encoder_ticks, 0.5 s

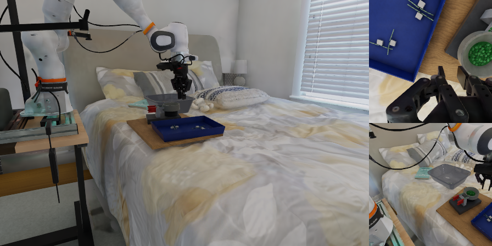R joints -24 26 7 -116 -5 145 -35, 588 -180 163, 5 -1 -100, -36 93 -3, 29. Camera 164 -1309 344, 35 90 -25, 93 -36 0
1776,2345,2126,730,1986,3696,1651,29

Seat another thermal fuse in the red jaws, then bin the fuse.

1719,2428,2099,814,2041,3699,1656,28
